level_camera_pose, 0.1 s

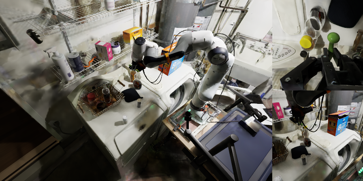R 4 696 888, -9 93 36, -73 19 -66, 13. Camera 988, 2 74 67, 100 -2 0
R501674472491593536427519434013

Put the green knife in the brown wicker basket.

R479684460495594533431520430000
